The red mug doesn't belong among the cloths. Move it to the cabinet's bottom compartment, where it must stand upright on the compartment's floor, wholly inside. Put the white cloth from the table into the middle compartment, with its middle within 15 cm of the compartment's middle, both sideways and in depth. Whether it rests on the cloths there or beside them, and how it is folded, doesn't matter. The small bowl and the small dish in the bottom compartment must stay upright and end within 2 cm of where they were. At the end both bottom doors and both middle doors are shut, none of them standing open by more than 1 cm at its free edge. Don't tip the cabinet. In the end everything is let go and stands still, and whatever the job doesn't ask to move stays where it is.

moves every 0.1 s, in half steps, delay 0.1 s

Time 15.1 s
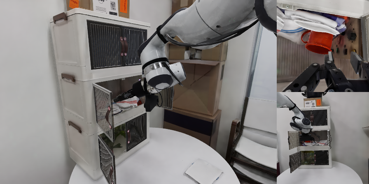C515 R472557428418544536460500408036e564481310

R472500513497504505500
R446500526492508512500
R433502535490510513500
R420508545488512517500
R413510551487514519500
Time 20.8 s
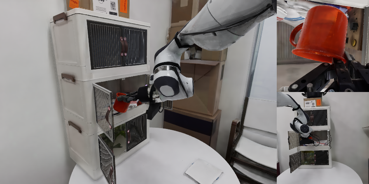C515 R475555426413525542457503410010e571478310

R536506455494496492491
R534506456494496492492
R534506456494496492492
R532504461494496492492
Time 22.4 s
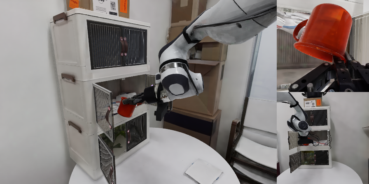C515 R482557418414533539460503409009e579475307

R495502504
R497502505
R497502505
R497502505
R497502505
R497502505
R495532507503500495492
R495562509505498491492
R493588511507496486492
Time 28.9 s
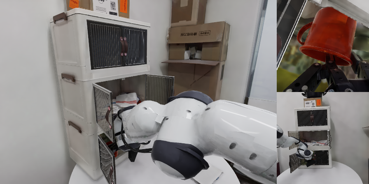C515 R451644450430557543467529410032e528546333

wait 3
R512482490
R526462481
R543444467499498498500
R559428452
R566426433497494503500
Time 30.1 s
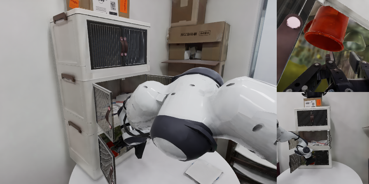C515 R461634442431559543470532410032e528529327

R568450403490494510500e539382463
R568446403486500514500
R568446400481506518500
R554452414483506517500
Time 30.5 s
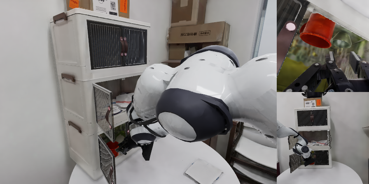C515 R470630433431559541470528409032e531517323

R550452415480508519500
R545454419479512522500
R540458423478514523500
R530464436481510521500
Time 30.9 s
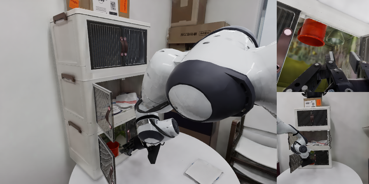C515 R477627425430558541463520409032e536508320

R526466443481508518500
R521468449483508517500
R519470454483508517500
R517472455483508517500
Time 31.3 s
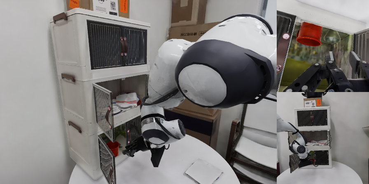C515 R481625420429558541458513410032e539502318

R515472459486508517500
R514472460486508517500
R514474460486506517500
R514474460484506515500
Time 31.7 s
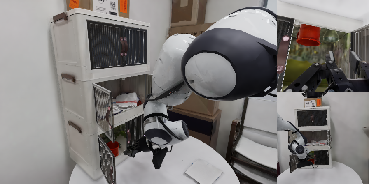C515 R483623416429557542454508411032e541499317

R511476466487504513500
R507478471490504513500
R503478475492502512500
R502482477492502512500
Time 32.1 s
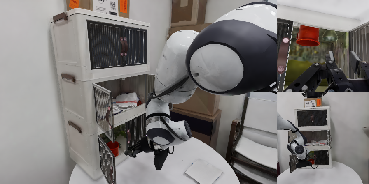C515 R484623415429557542453505412032e543498317

R501482479492500509500
R501482479492500509500
R502484483494500508500
R501488486495500507500
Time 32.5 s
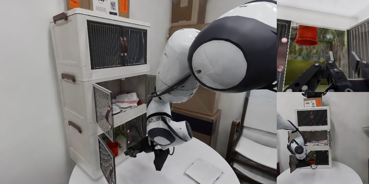C515 R484622414428555541452502412032e544497316

R502492490
R502498496
hold
R500504503
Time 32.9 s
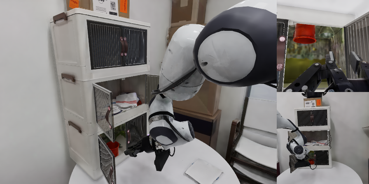C515 R484620412426554540452500412032e545495316

R500504503
R500504503
R500504503
R501504504
R499504506
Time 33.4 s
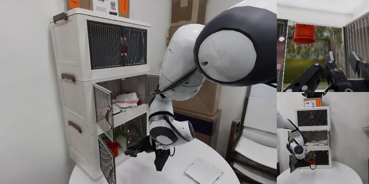C515 R484620412426554540452500412032e546495316

R499504506
R499504506
R509504477502496499521
R519504448500490497521
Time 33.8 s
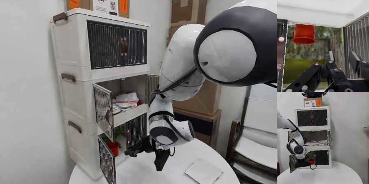C515 R484620411426554540452500412033e546495316

R528504420500486497518
R524496428502488499509
R522486420503486500521
R523482411506484501520
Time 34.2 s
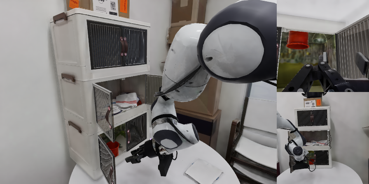C515 R487623404425556535456498410054e547493315

R524480406506482501518
R503480402506484501518
R480480403504488502509
R471480418504490502508
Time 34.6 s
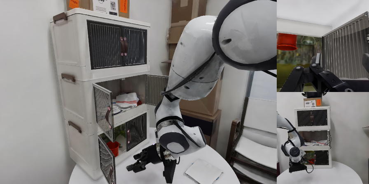C515 R488623391423557529464498407082e550489311

R451484431506494501505
R440488446506500501505e489496458
R432490455507502499505e479502455
R430494490507504496500
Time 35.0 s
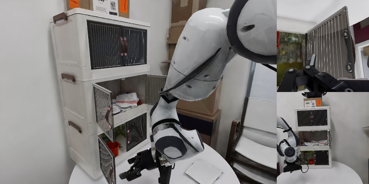C515 R480621382420555525468497405087e550488308

R429498530507504496500
R450504575506508495500
R467510599505510493500
R509516599503510495500
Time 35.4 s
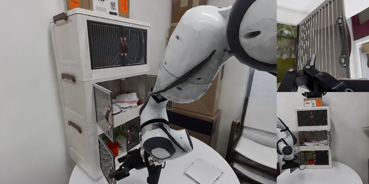C515 R470618383420553526468498405087e547489305

R540518594502512493500
R564516585502512496500
R550510558502508496500
R547506554502508499500
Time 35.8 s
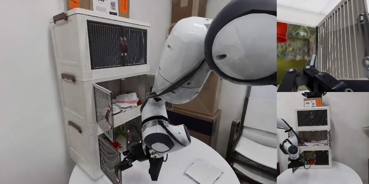C515 R476620396422555531463500407087e545493309

R546504556500510500500
R553504565500512500500
R541506549500510500500
R537506560500510500500
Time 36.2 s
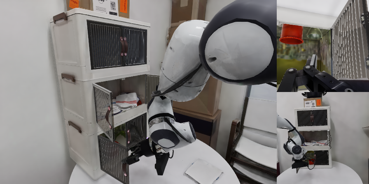C515 R484620405424555535458500409087e545493313

R533506569500510500500
R533506584501512502500
R527506597503514500500
R518508604502514499500
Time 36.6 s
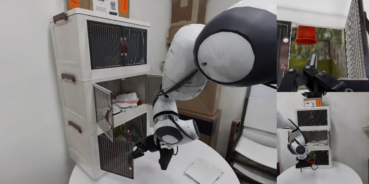C515 R490620414426554539453499412087e545495316

R509508606502514499500
R494510606502514499500
R485512608502516499500
R478514609500516497500
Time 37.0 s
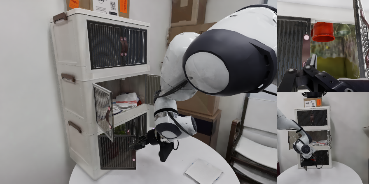C515 R492619430428553545446499416087e543501322

R468516609502520496500
R458518607502522496500
R457518590502522496500
R454518576503520497500
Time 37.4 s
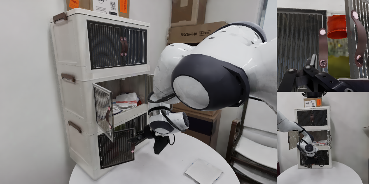C515 R489618442431553549441499419087e539507325

R455518565502520499500
R460516556502516499500
R464514548502512499500
R472512538503510500500
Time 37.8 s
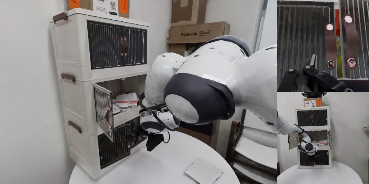C515 R483619449435554553436499423087e536514327

R477510532503508500500
R480510526502508499500
R479508525502506499500
R484508521502506499500
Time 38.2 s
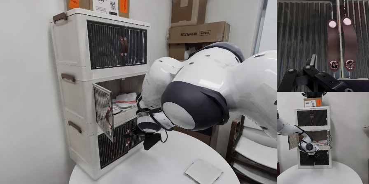C515 R480620453435553554436499424087e535517329

R489508515
R511508494
R532506473
R548506461500504497500
